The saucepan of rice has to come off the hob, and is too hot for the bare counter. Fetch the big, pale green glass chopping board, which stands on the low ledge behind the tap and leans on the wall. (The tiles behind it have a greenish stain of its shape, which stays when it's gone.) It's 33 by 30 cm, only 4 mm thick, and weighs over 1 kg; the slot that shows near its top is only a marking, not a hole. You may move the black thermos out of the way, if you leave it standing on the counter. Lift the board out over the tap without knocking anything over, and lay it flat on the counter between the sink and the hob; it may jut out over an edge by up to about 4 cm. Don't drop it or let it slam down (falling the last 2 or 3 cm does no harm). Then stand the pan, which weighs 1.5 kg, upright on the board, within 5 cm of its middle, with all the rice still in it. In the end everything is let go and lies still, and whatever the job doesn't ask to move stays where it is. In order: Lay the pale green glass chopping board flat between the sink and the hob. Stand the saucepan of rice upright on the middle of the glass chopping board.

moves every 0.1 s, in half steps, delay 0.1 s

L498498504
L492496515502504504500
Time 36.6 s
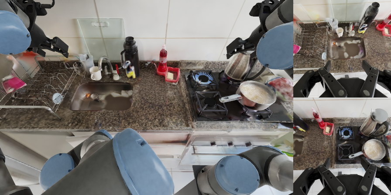C550 R591582373501588547600499499088 L408581376500588547600502497087

L482490534505510509500
L473486553508516515500
L465480572512520518500
L461478588513522522500
L457476606515526526500
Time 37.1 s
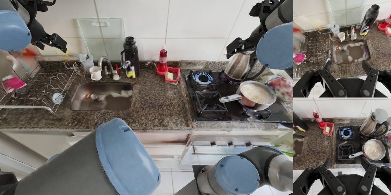C550 R591582373501588547600499499088 L402578388497585553598513486087

L457478620516530530500
L460480632518532532500
L464482643520534535500
L473484652522534537500
L483488659523536539500
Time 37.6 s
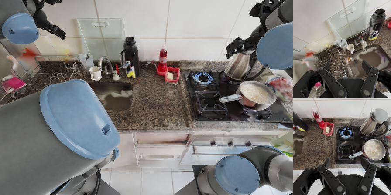C550 R591582373501588547600499499088 L394574418491574566585540466087

L495494661523536541500
L506502662525534541500
L519508659525534541500
L532514653527532542500
L543520644527532542500
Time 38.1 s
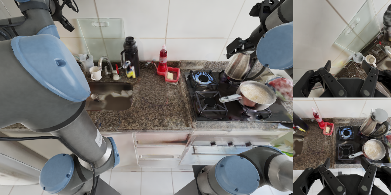C550 R591582373501588547600499499088 L395574450490558581560568458087

L552526633527528540500
L560532622525526539500
L567534609526524537500
L571538593524522535500
L571538579524520531500
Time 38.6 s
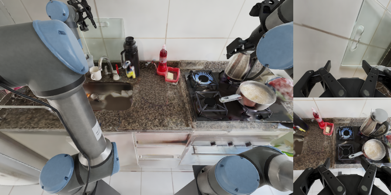C550 R591582373501588547600499499088 L409581480494535593524591467087

L569538565523518527500
L564536554519514523500
L557532541516512520500
L547528530514508516500
L534522520510508513500
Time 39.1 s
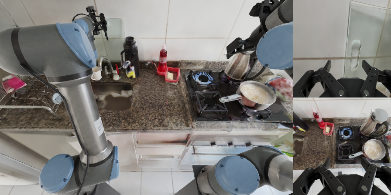C550 R591582373501588547600499499088 L422588491499522598505598478087

L523514513507504507500
L511504505
L504502500
L500500500
hold
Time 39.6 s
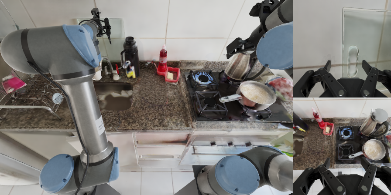C550 R591582373501588547600499499088 L425591493501518598500598482087

hold
L498504504500500500460
L495510507500500500460
L493512511500500500460
L493510511500500500472
L495506509500500500487
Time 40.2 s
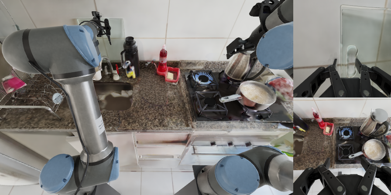C550 R591582373501588547600499499088 L425592494501518598500598482050

L495506507
L497506506
L500506504
L500508502
L500510502
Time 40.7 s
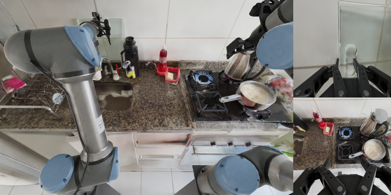C550 R591582373501588547600499499088 L424594496501518598500598482042

L500508500
L500506500
L501506494
L502506486
L501506476
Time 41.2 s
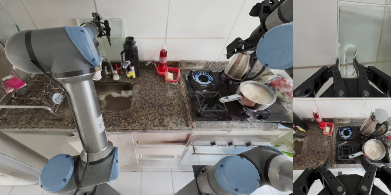C550 R591582373501588547600499499088 L424594495501517599500599483042

L500506470
L501506476
L501506474
L499506474
L501506476
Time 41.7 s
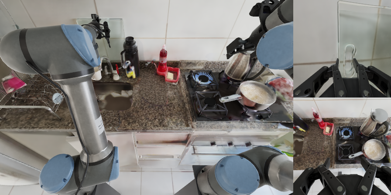C550 R591582373501588547600499499088 L424594489501517599500599483042

L499506490498500500513
L500506498498500500513
L500506500484500500512
L500500500468500500500
L500494502458500501500
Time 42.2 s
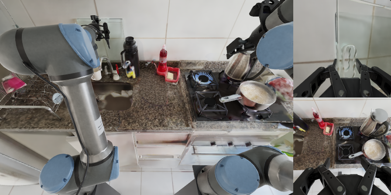C550 R591582373501588547600499499088 L424596487501523597500597477055

L502490502458500501500
L502494500458500501500
L500496496456500501500
L501498494456502501491
L501498494458502501491
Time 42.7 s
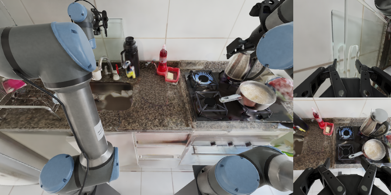C550 R591582373501588547600499499088 L424596487501555583500583445055

L503498494458500501486
L500498496458500501495
L500504496456500501490
L501504494456500501495
L501504492458500501489
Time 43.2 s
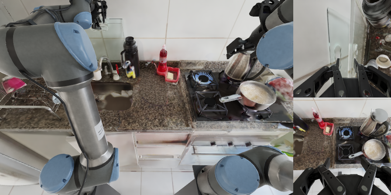C550 R591582373501588547600499499088 L424596486501580560500560420038

L501502492460500501494
L501502492466502500489
L501502490468500500495
L501502490474500501491
L501500492474500501500
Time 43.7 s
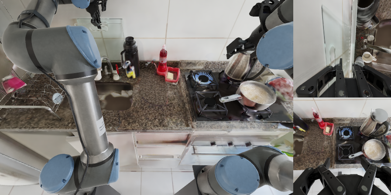C550 R591582373501588547600499499088 L424596484501594535500535406024

L501500494480500502492
L500500496482500500500
L500500496488500501494
L500498498490500499500
L500496498494500499484
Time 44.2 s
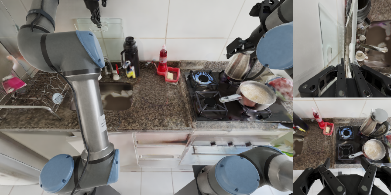C550 R591582373501588547600499499088 L424596482500598521500521402015

L500496500498500500486
L500490500500500500487
L500484498500500500494
L501464488502500500494
L500446480504500500494
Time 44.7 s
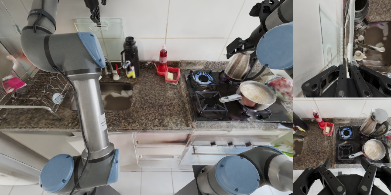C550 R591582373501588547600499499088 L424594482501598518500518402006

L498412469510500501494
L494386465514500500494
L485370458520500500494
L478372453520500500494
L469378442522500501494
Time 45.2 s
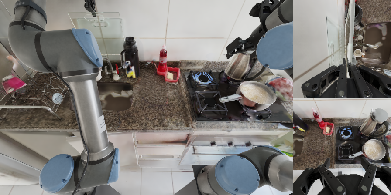C550 R591582373501588547600499499088 L422575475500597526500526403006

L467382438522502501494
L469390426520502500494
L473392422518500500493
L484406417514500500493
L490410420514500500493
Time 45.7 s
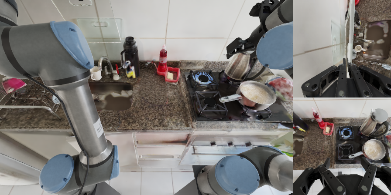C550 R591582373501588547600499499088 L416552460501592539499539408006

L496442449508500501493
L499470476
L500494498
L502494500
L500492500
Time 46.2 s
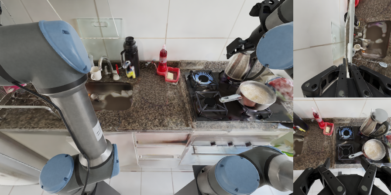C550 R591582373501588547600499499088 L415544451500591542500542409006

L500492500
hold
L500494500
L500496500
hold
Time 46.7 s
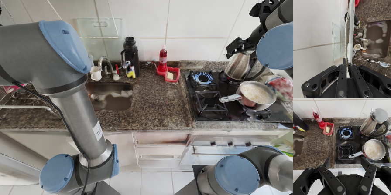C550 R591582373501588547600499499088 L415543451500590543500543410006

hold
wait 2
L501498488
L508492455
L514484405498500500493
L523482358494500499493
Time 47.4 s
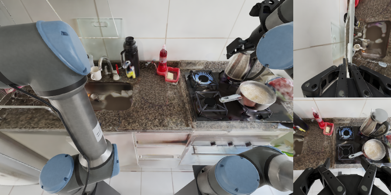C550 R591582373501588547600499499088 L415542447500590543500543410006

L530488320492500501493
L539506293492500501493
L545524278492500501493
L549544276492500499493
L552560287490500499493
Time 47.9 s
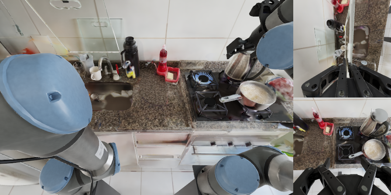C550 R591582373501588547600499499088 L423542404500592538499538408006

L548572308492500499493
L543574342492500501493
L533566379
L521544426
L508522467
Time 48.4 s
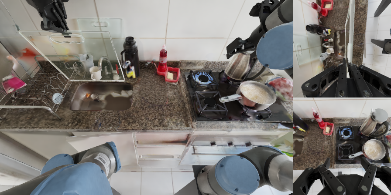C550 R591582373501588547600499499088 L433557367500594533499533406006

L503506494
L500502500
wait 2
L503506508
L511518529
L525538559498500502493
L546560586500500504493
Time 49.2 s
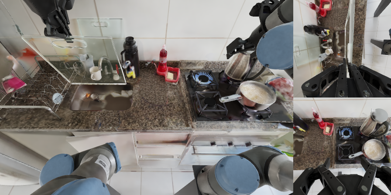C550 R591582373501588547600499499088 L435560368500594533499533406006

L576580604501500506493
L611598612505500505493
L648614609507500505493
L680626590510500503493
L704634563512500501493
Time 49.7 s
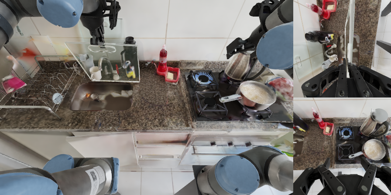C550 R591582373501588547600499499088 L457580391496593536498536407006

L716636530514500498493
L714632500517500496493
L697620474515500496493
L666602460513502495493
L624578457511502495493
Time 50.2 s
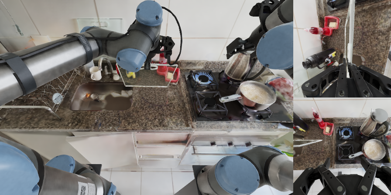C550 R591582373501588547600499499088 L507611393499588547499547412006

L576548469506500497493
L532522486
L506506499
hold
hold
